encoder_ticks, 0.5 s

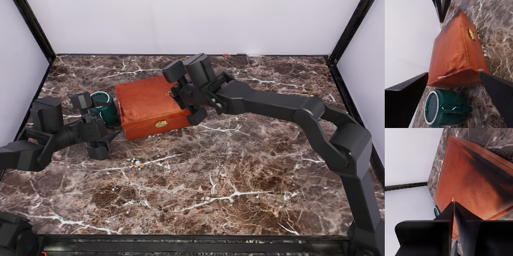R joints 48 129 101 -6 0 89, 420 67 132, 55 62 -56, -36 -42 -83, 0. L joints -16 80 25 30 22 66, 337 238 111, 70 -59 -40, -62 -21 -76, 82. Camera -121 0 721, 58 1 -82, 2 -100 0
2598,3511,3197,1976,2048,3065,0,1863,2964,2329,2391,2296,2803,82

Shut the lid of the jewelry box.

2598,3524,3168,2020,2049,3065,0,1863,2964,2330,2391,2296,2803,82
